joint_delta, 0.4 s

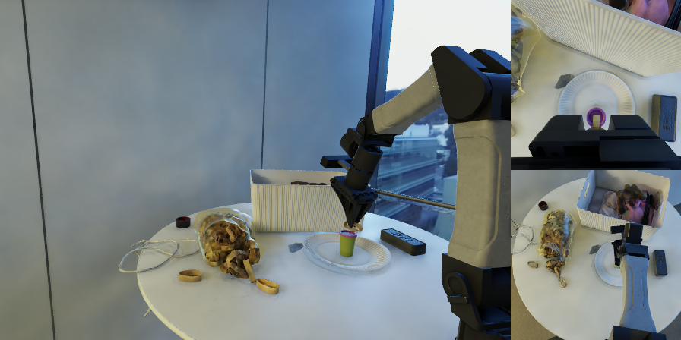R joints -31 96 72 -44 -6 -14, 302 -175 97, 37 -10 -92, -28 -96 0, 9. Camera -42 478 336, 74 -66 -16, -66 -75 3

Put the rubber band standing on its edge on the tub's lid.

R499504487538485487491
